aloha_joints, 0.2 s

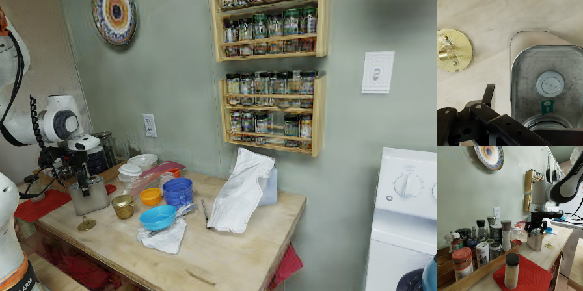R joints 9 1 29 -149 1 150 64, 346 271 77, -1 2 -100, 47 88 1, 88. Camera -79 -613 524, 78 52 -35, 53 -84 -8
[0.154, 0.017, 0.503, -2.597, 0.022, 2.618, 1.109, 1.00]

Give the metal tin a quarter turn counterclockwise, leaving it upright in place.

[0.152, 0.024, 0.498, -2.585, -0.019, 2.614, 1.125, 1.00]
